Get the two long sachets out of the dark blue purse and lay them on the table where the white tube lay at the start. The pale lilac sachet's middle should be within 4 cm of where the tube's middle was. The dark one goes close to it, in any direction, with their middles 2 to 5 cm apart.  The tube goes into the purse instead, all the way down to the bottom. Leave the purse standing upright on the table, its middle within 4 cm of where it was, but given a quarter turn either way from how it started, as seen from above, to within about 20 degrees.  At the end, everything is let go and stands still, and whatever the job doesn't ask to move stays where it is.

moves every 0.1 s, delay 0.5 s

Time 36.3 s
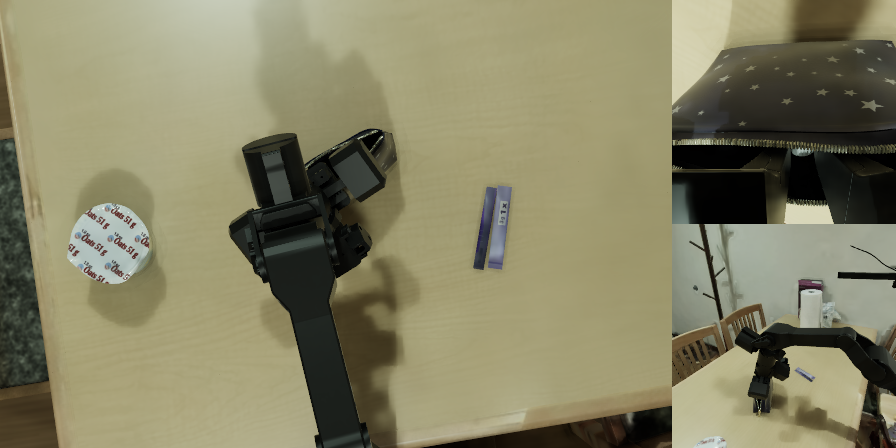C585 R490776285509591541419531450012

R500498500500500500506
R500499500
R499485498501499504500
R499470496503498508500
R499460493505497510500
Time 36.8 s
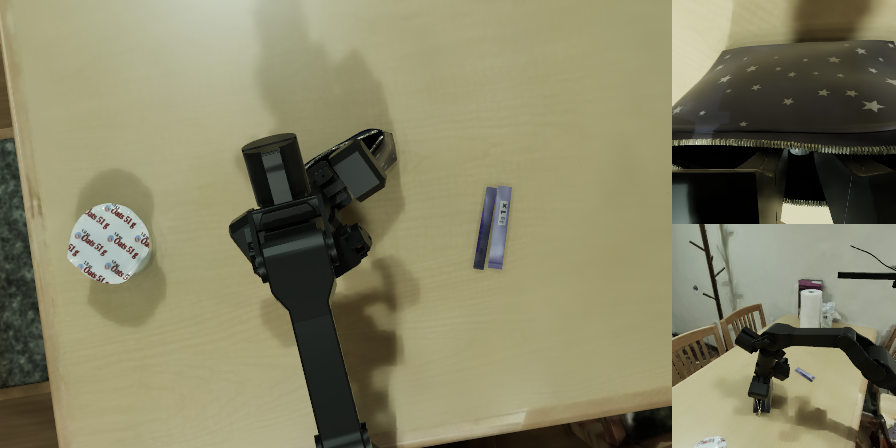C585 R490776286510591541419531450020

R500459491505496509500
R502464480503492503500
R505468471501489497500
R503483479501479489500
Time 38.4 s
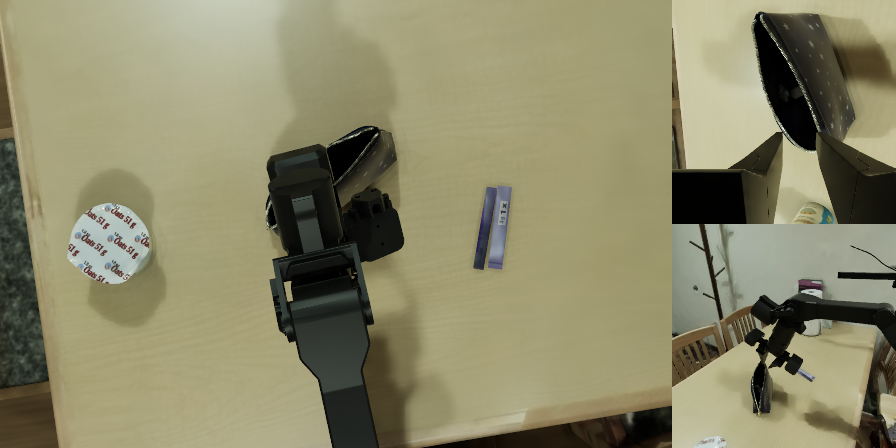C585 R491754276494588547524547415021

R500501500500493496500
hold
hold
hold
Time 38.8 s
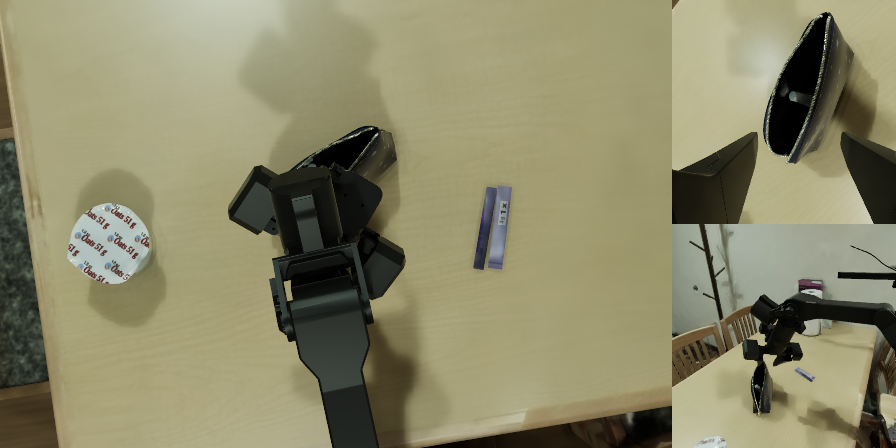C585 R492753276494589546587527459053

R506504502
R523517507500499497500
R546535511500497495500
R567549511500495492500
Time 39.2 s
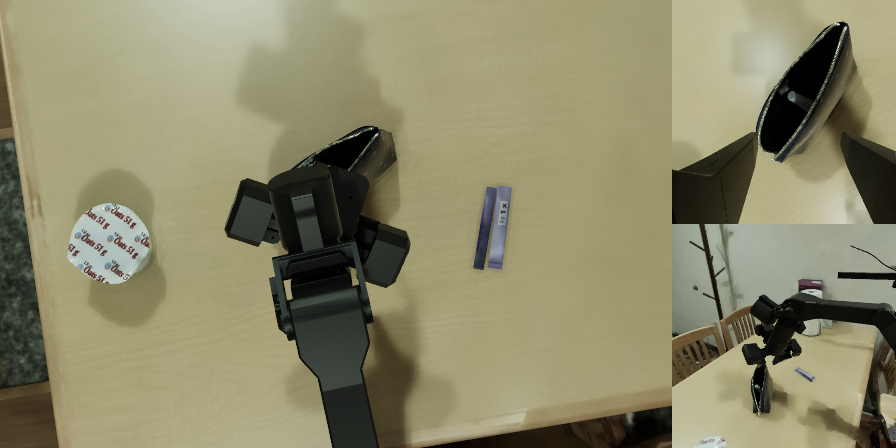C585 R492754276494589546593521471053

R580557505499495491500
R584560495499494491500
R581559484499494492500
R570552477498495492500
R553539477499496494500
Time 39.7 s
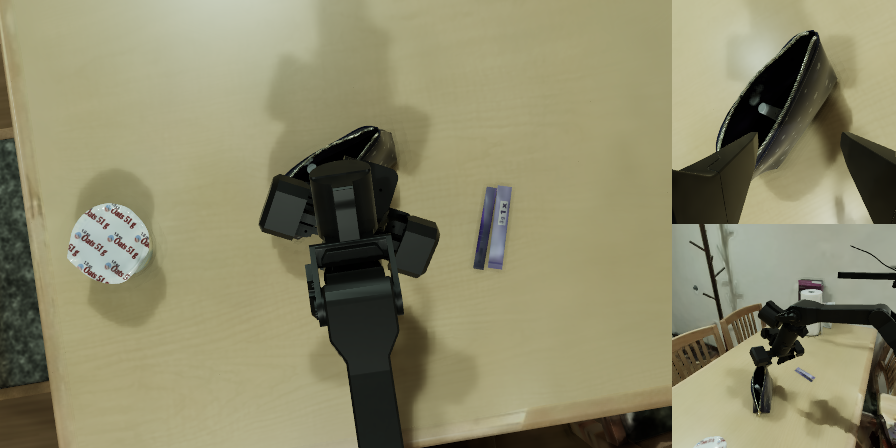C585 R504763279497589546595517473053

R531524484499497496500
R512510493
R501501499
R499501500
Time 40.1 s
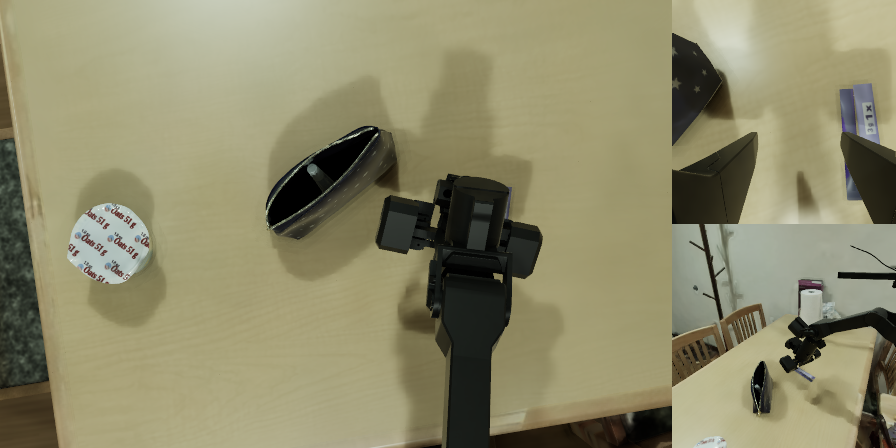C585 R534783276503589545598506480053

hold
hold
R500502502
R501503504
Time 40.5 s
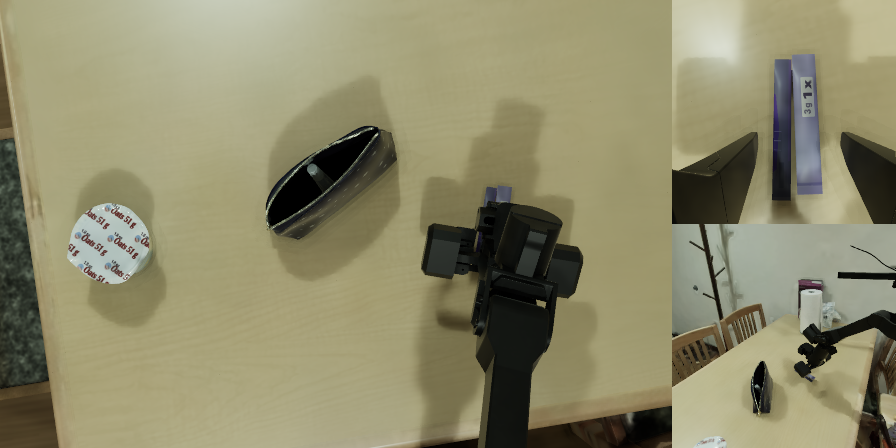C585 R549794270507590544599500484053

R501504505
R501504505
R501504504
R500504503
R500503503
R500504503
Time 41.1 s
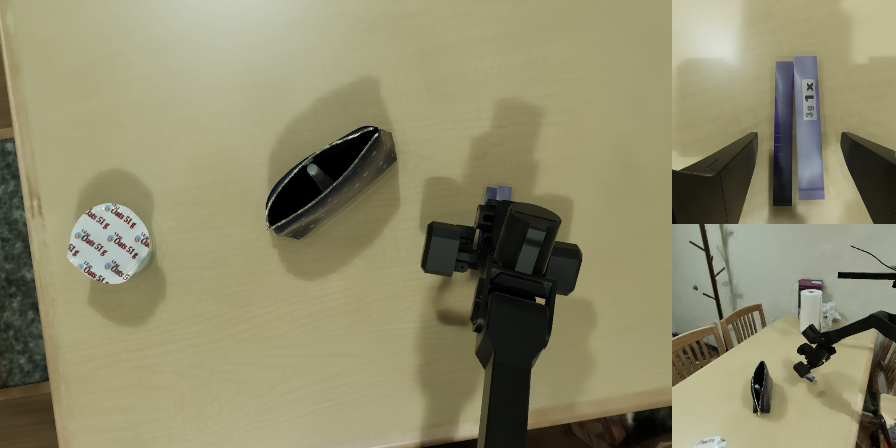C585 R549795271507590544599500484053

R501504503
R501504503
R501503502
R501504501
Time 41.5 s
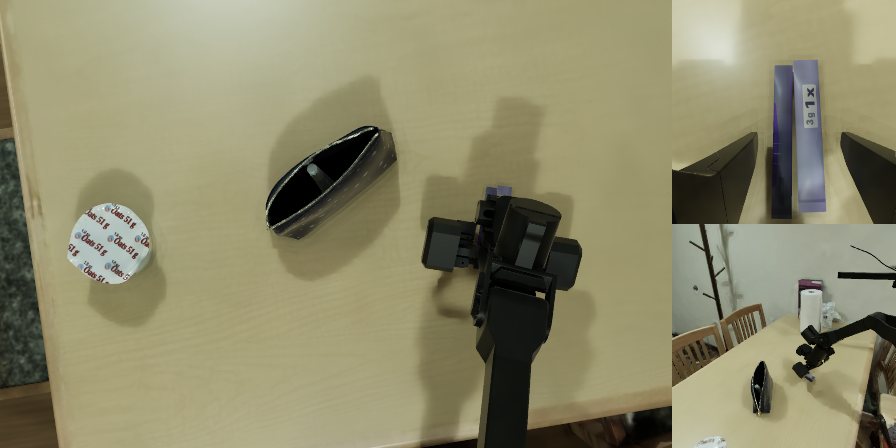C585 R549796272507590544599500484053

R499505500
R499505500
R500504500
R500502500500500500474
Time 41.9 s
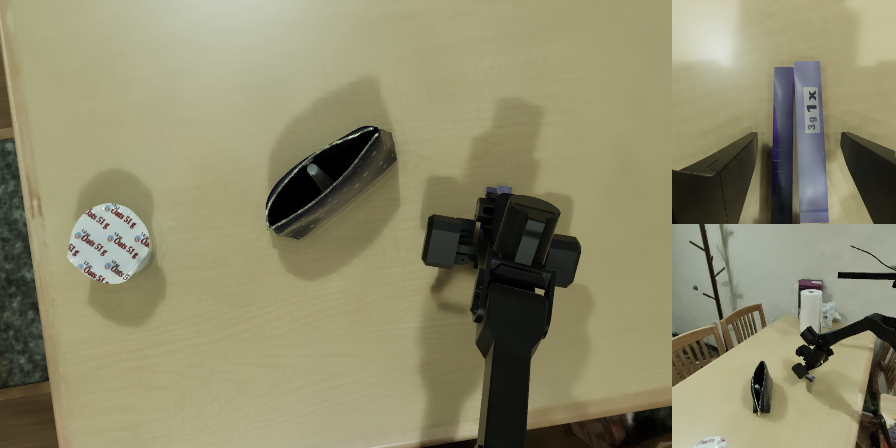C585 R549798273507590544599500484053

R500501501500500500474
R500501501500500500488
hold
hold
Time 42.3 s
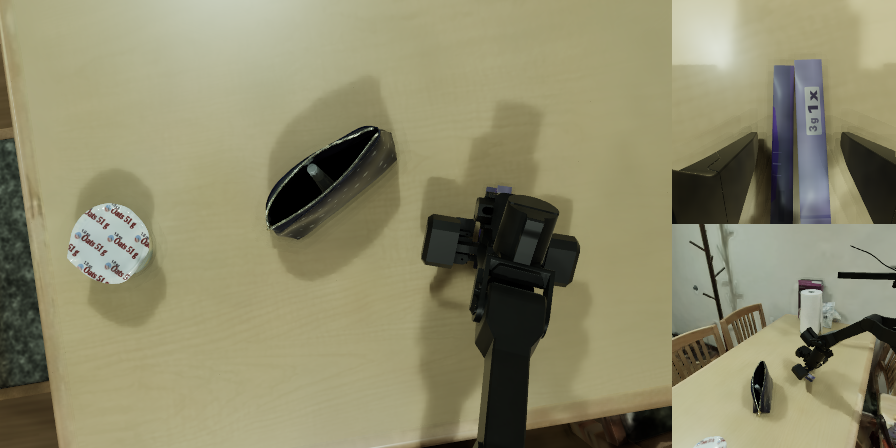C585 R549799273507590544599500484053

hold
hold
R500493498
R499486496
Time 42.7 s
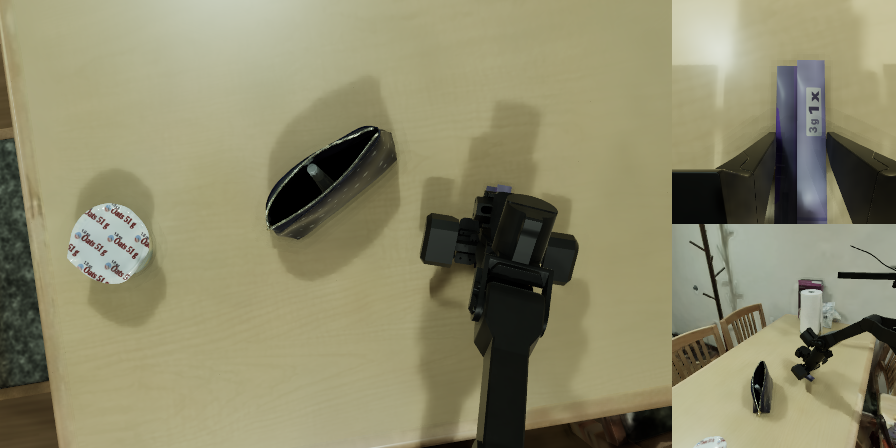C585 R549799274506589544599501485030

R493478486
R488474477
R491483484
R497495495
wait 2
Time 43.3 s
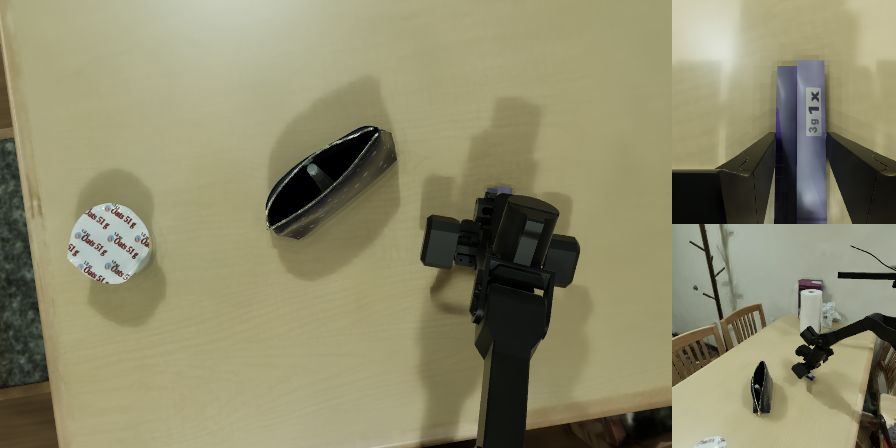C585 R549797273506590544599501485030

hold
hold
R496500498
R486500494500498500500
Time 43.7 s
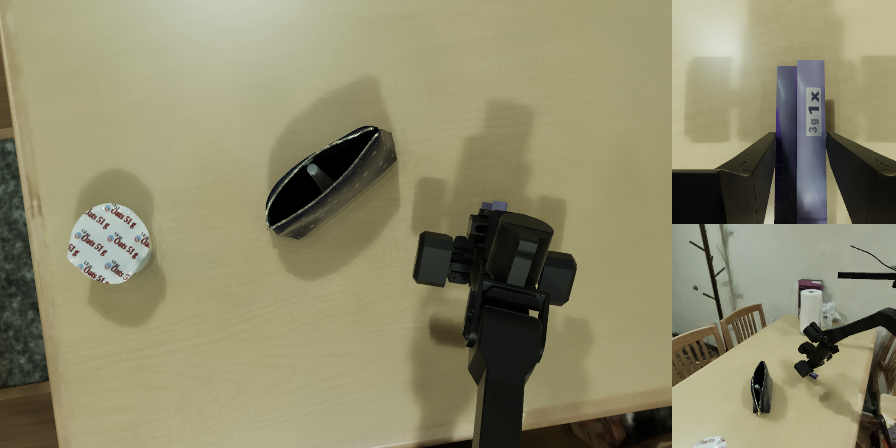C585 R546791267506590544599501484030

R471502487500494500500
R459503480500491500500
R452506472500489500500
R448507466500488500500
R447509459500487500500
R450509455500487500500
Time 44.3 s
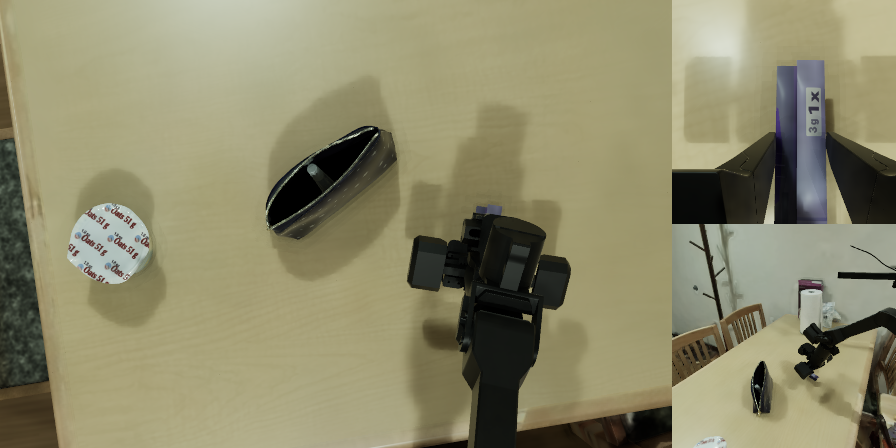C585 R542791265506590544599500486030

R457510454500487500500
R464510455500489500500
R473509461501491501500
R481508469501493501500
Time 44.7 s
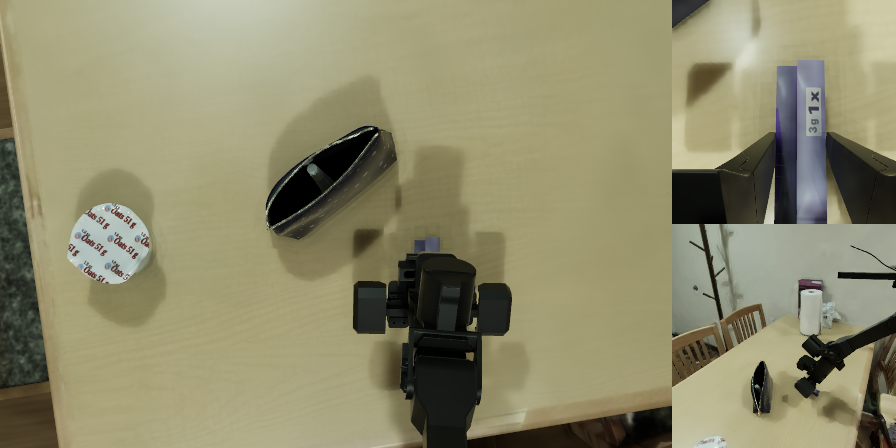C585 R523793253499590544600500501030

R489505482500495500500
R495501493
hold
hold
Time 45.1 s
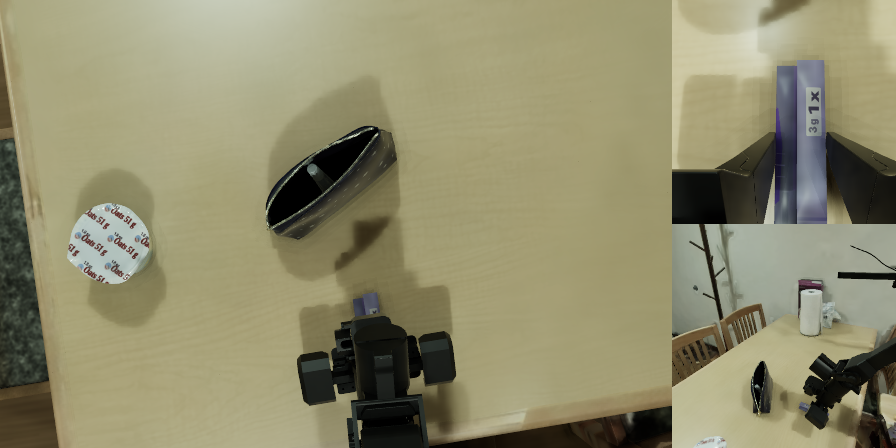C585 R507796236492590544598500518030

hold
hold
R500502500
R500503500
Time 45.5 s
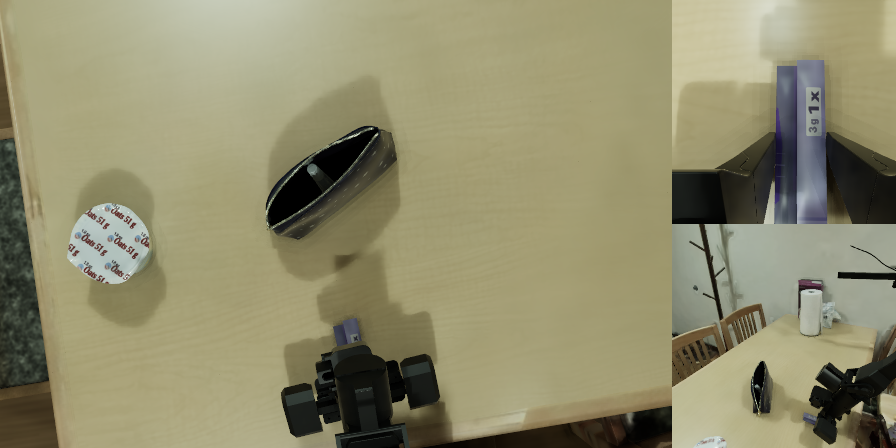C585 R503798229489589543597501524030

R500504500500500500518
R500503499500500500518
R500501500500500500509
R500500499
R503496500
R506494501
R508496502
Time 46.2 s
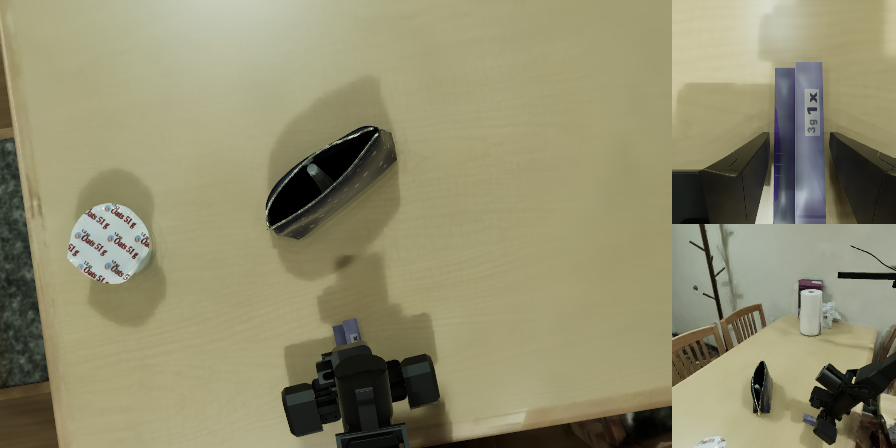C585 R503799229489589543597501524044

R507498502
R508500501
R504500500
R502503500
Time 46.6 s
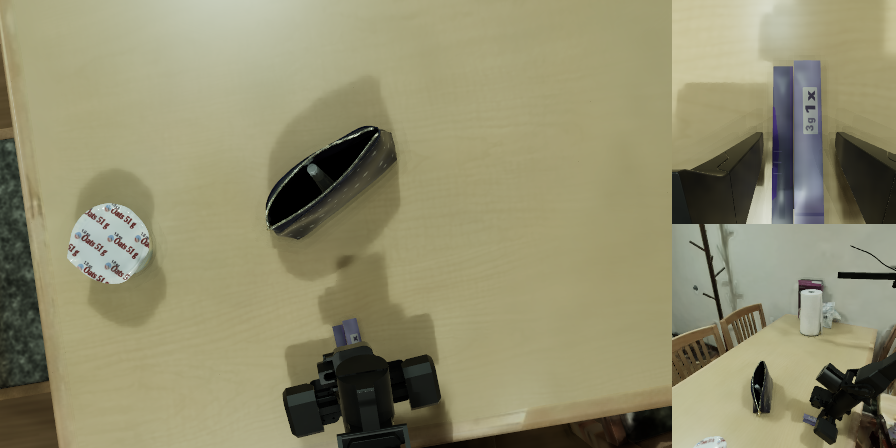C585 R503798229489589543597501524046

R501505501
R501504500
R499503499
R497504498
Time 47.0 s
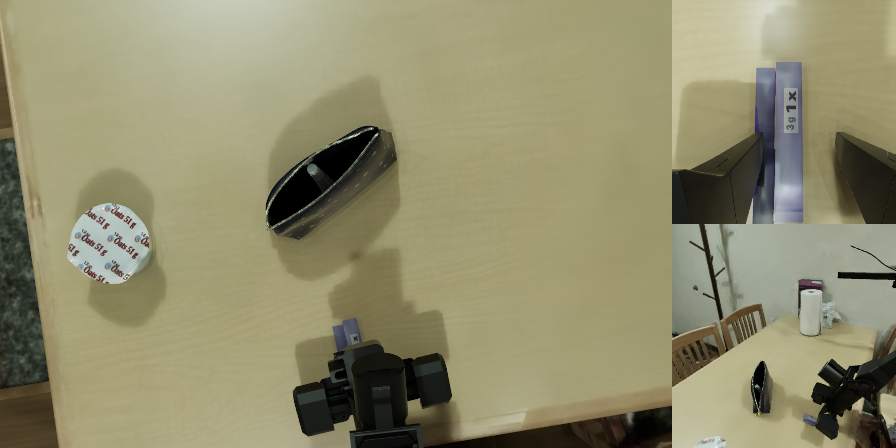C585 R507798229489589543597501523046

R498504498
R497504497
R496503497
R495503496
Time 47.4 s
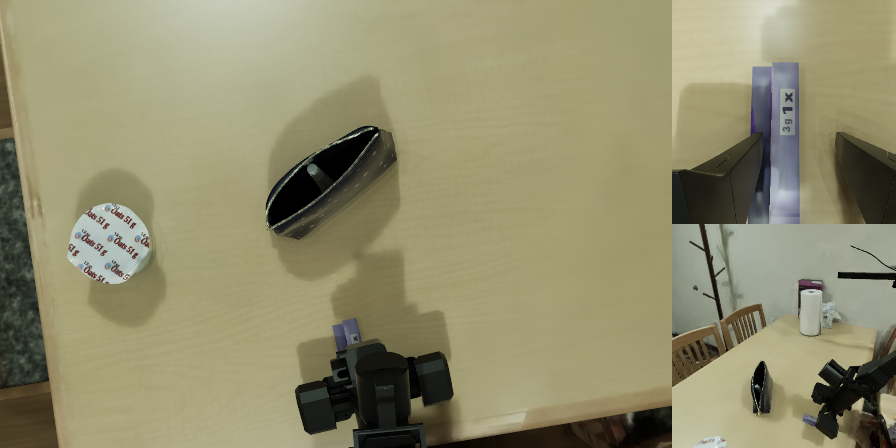C585 R507798230488589544597501524046

R495503496
R496503496
R497503496
R496503496
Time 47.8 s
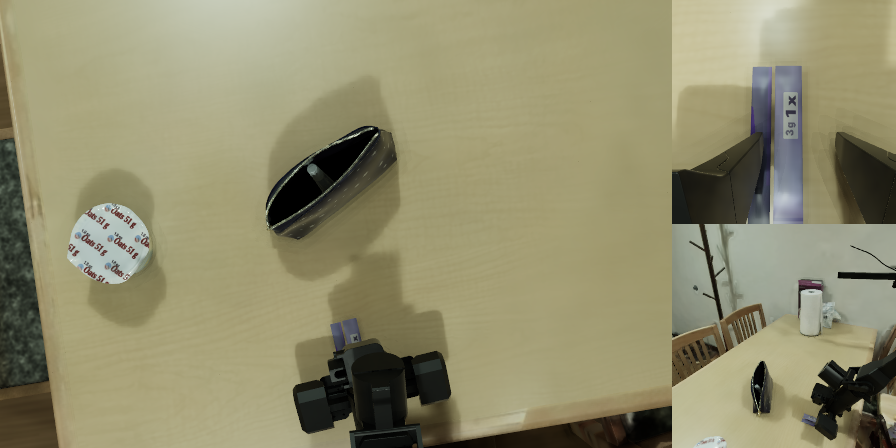C585 R506798230489589545597500524046

R495503496
R495503496
R497503496
R499504496
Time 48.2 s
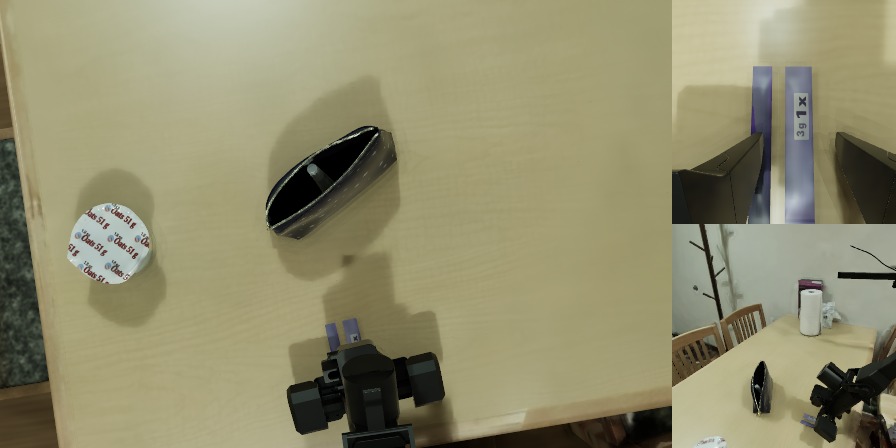C585 R504798230489589545597500524046

R499504496
R500503497
R500503497
R500503497
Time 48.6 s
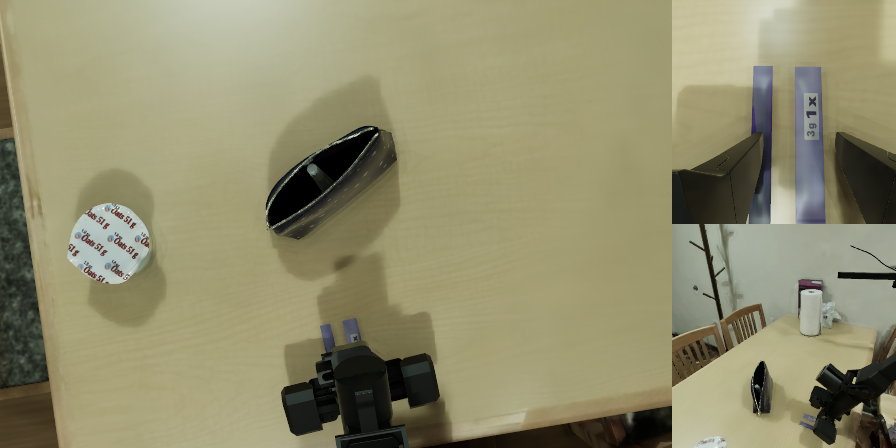C585 R503798230489589545597500524046

R500503497
R500503497
R500503497
R499496498500500500500
R499488500
R498486506503500501522
R497485516508500502522
R496486519509500502528
R497486519509500502515
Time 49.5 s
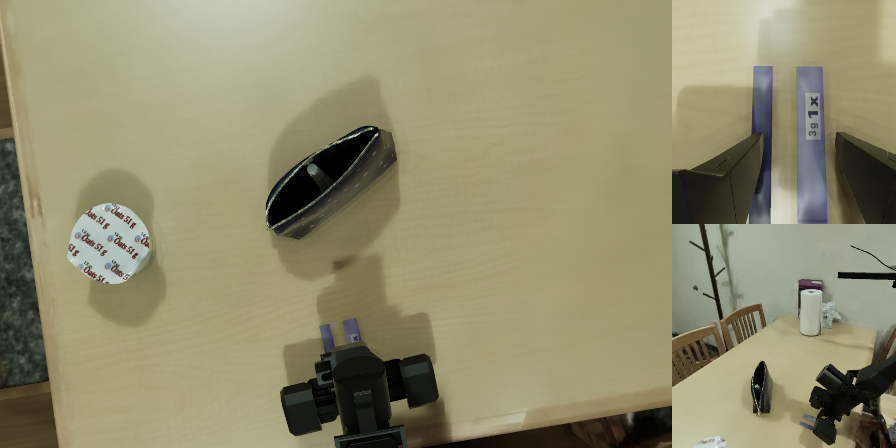C585 R502798229489589545597500524046

R498491512505500502508
R499497504
hold
hold
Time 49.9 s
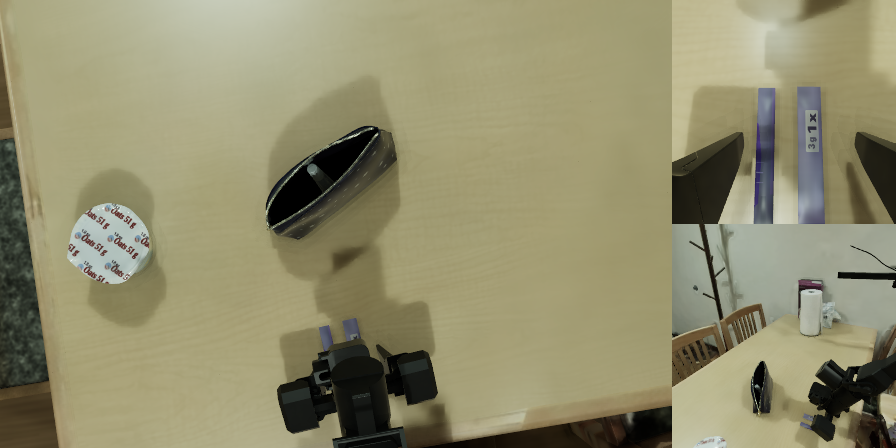C585 R501794233488586550597500524074

R499500505501500500500
R499501518505500501500
R500501535509500503500
R500502547512499504500
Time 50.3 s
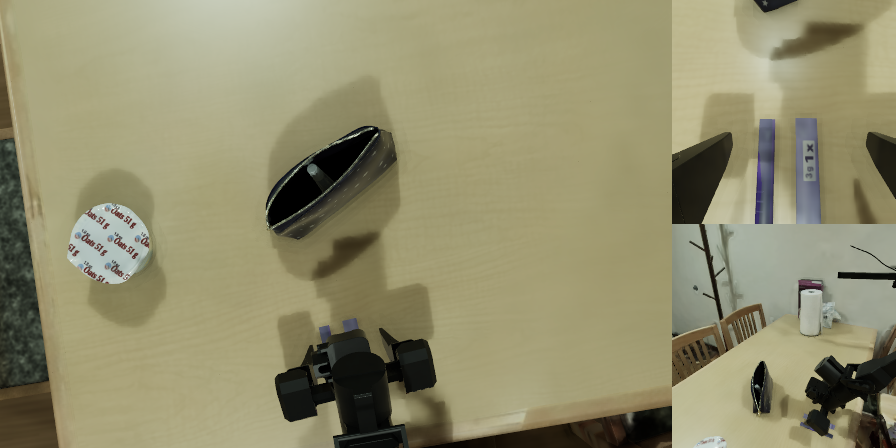C585 R500791237486582555597501524086

R501503553513499504500
R503505553514499504500
R505505546513499503500
R505505536511499502500
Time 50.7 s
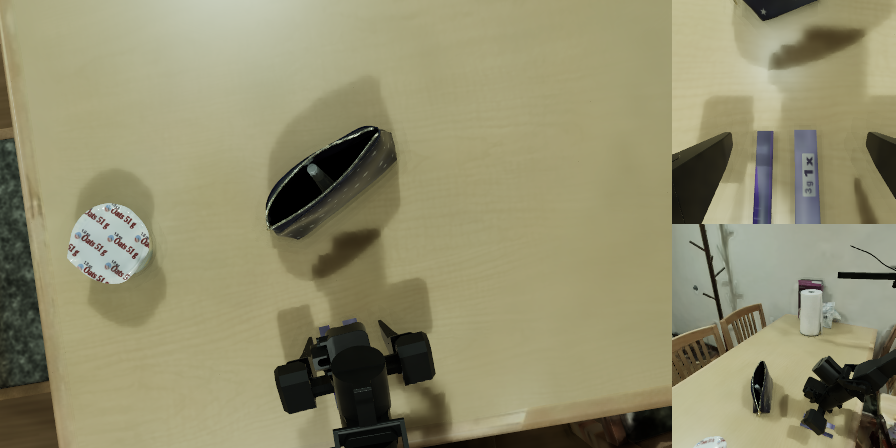C585 R500791241485580558597501524086

R503504522507499501500
R501502509503499500500
hold
hold
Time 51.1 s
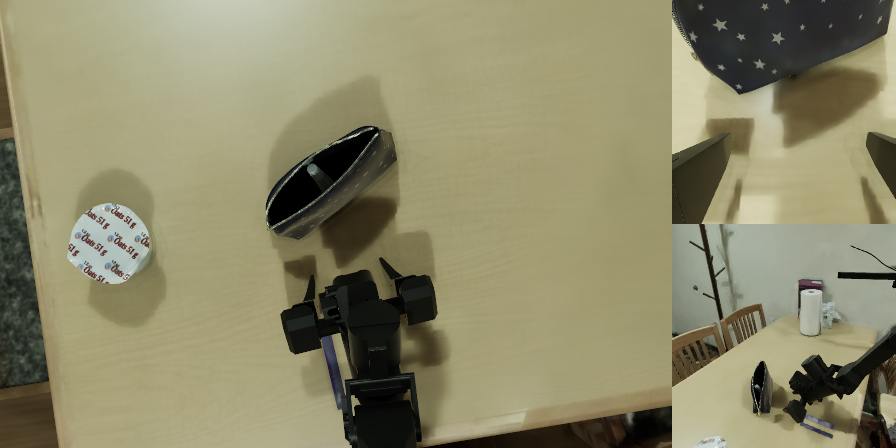C585 R501793261480567571597502525086

hold
hold
hold
R498500505
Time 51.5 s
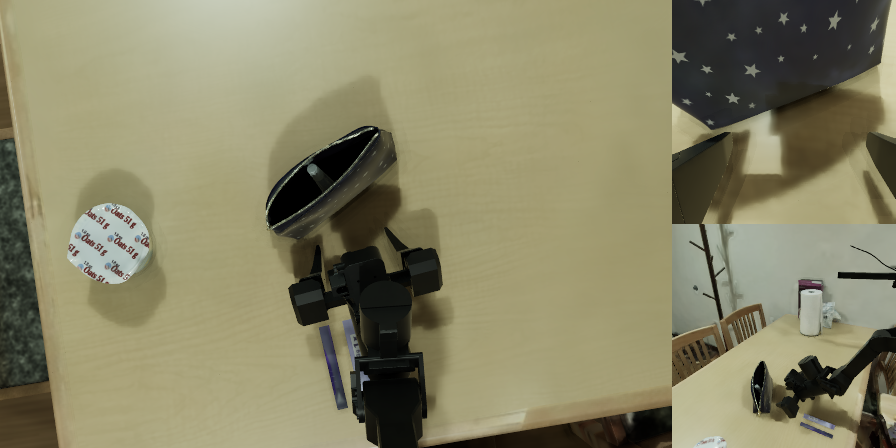C585 R502795269479561576597501526086

R497503510
R496503513
R496503513
R495501514
R496500514
R496500513
R496500513
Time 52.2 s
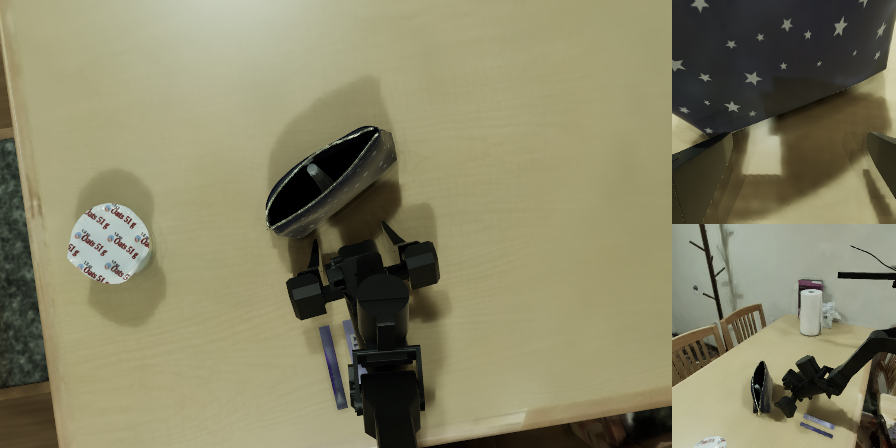C585 R501795272478561576596501527086

R496500514
R496501513
R498500508
R498500507
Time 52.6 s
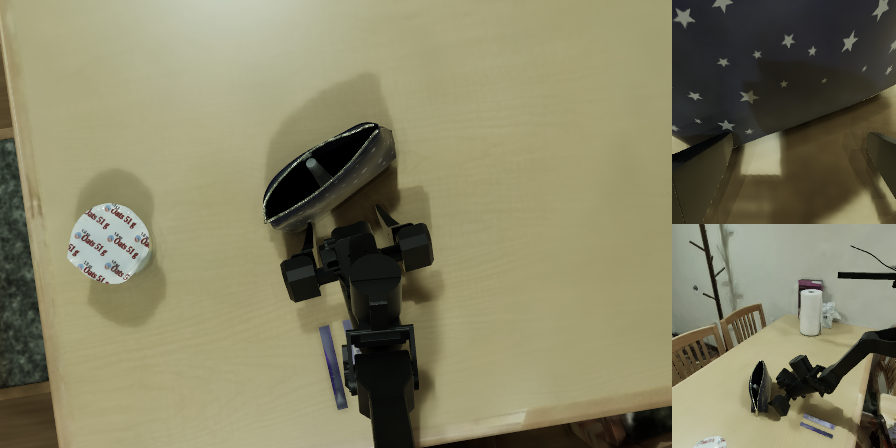C585 R499796277478561576596501527086

R498501508
R498500509
R498500508
R498501507
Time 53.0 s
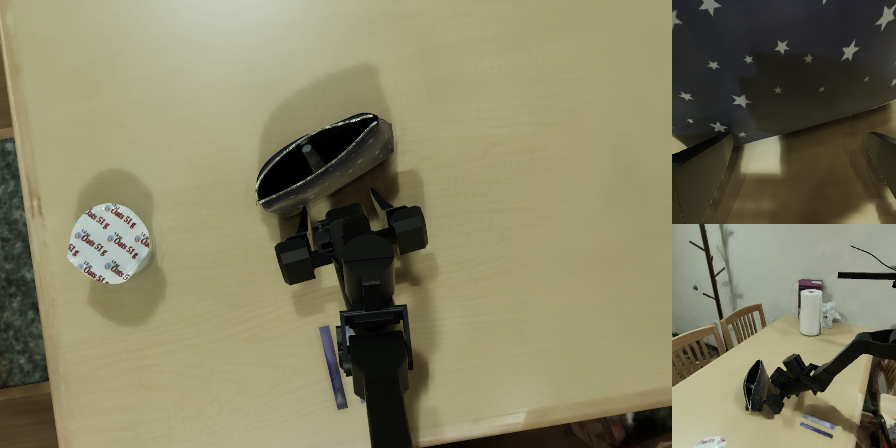C585 R498796282478561576596501527086

R498500507
R499501506
R499500506
R498500505
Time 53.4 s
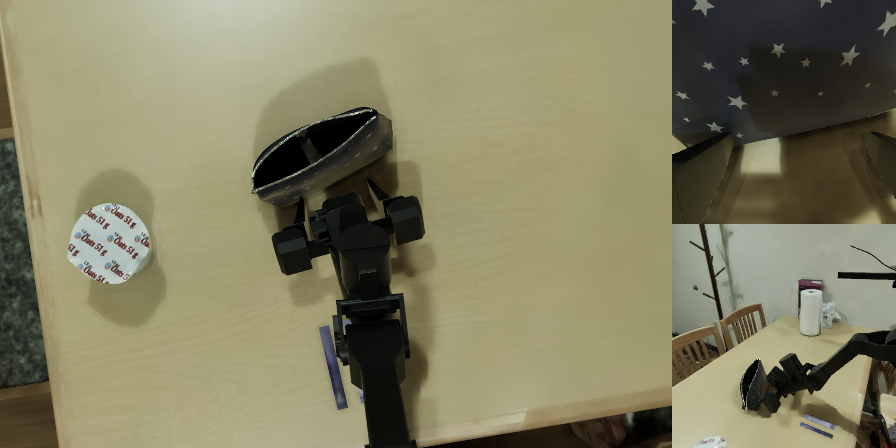C585 R497796285478561576596501527086

R499500504
R499500504
R499501505
R499501504
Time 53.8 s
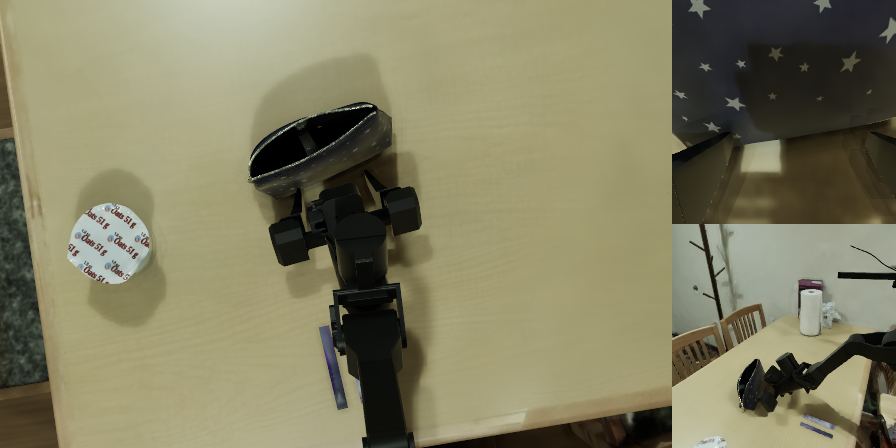C585 R496796288478561576596501527086

R500500504
R499501504
R499500505
R499500504
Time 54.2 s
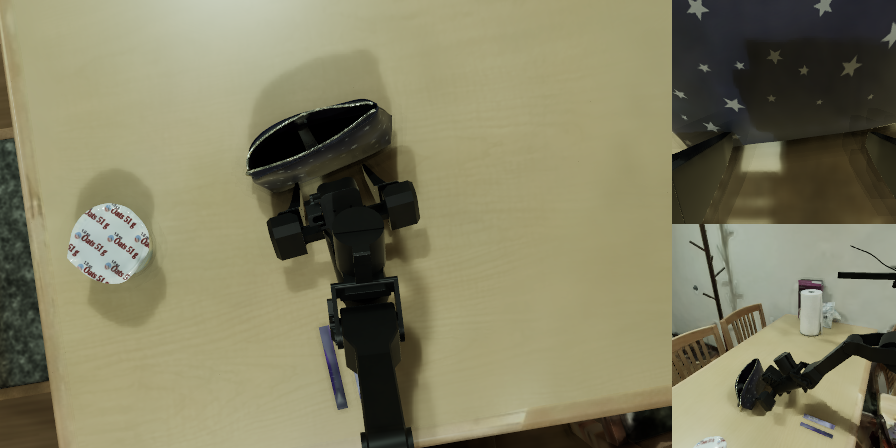C585 R495796290478561576596501527086

R499500504
R499501504
R499501503
hold
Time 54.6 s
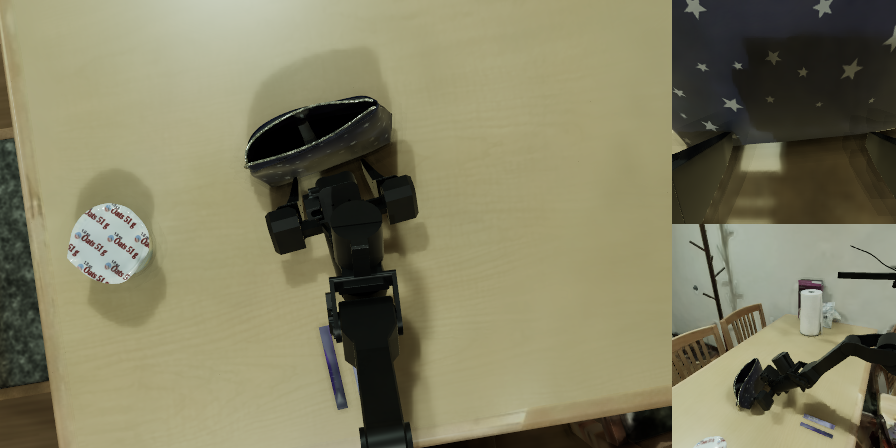C585 R495796292478561576596501527086

hold
hold
hold
hold
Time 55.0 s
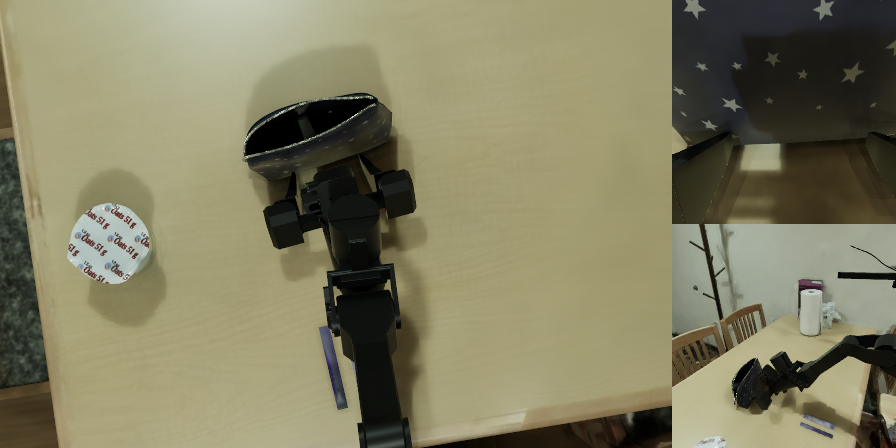C585 R494796293478561576596501527086

hold
R501497494
R502495489
R502493487
R502493487
R502496491
R504486481497502499500
R506476469494502499500
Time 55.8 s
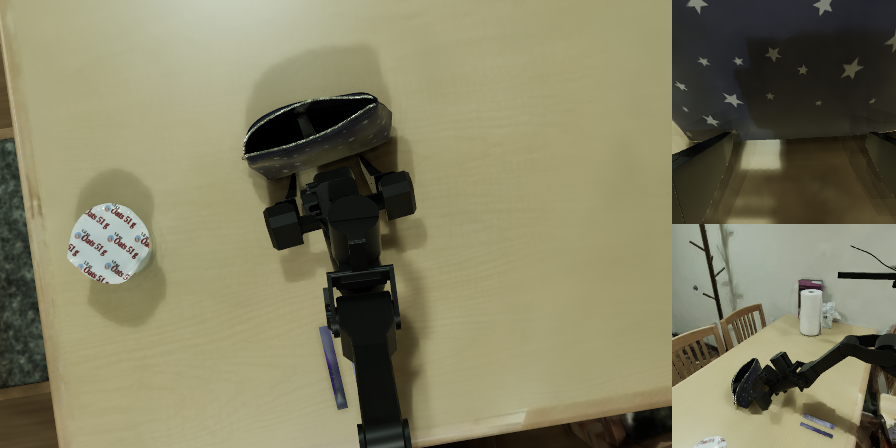C585 R494796292478561576596501527086

R506468462492503499500
R506467461492502499500
R507467460492502498500
R507467459492503498500
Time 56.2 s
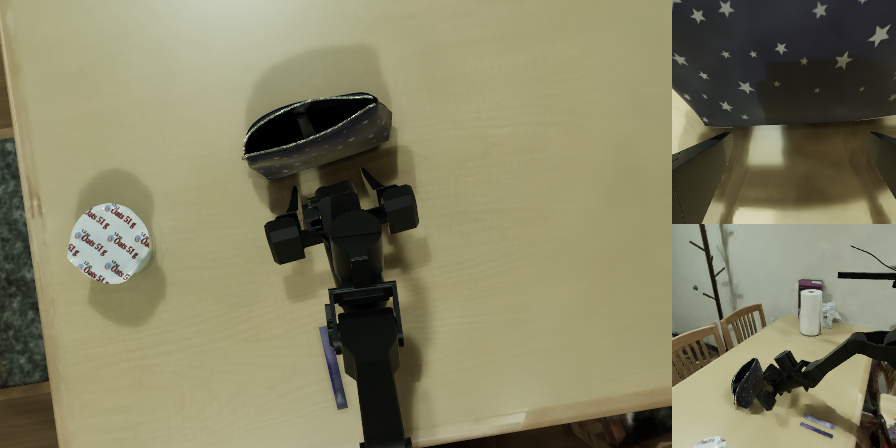C585 R495793288478561576596501527086

R507467460492503498500
R506467460492503498500
R507467459491503498500
R507466460491502498500
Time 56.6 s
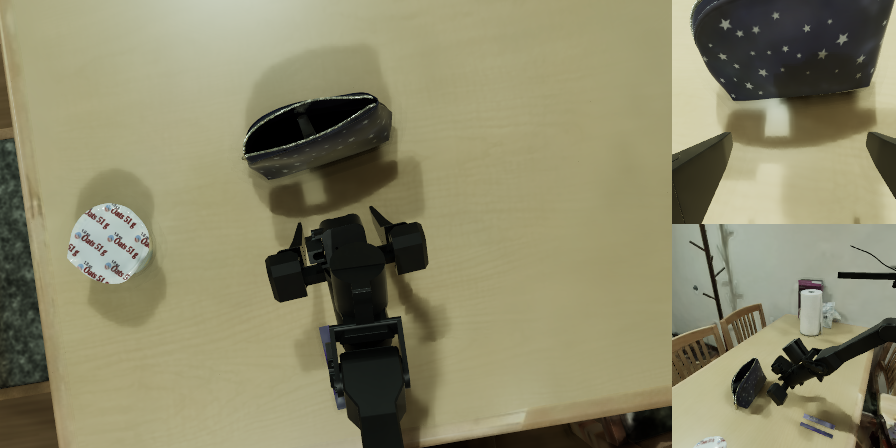C585 R498780273482569570597502523086

R507466460492502498500
R506466460492503498500
R504480476495502499500
R501493492
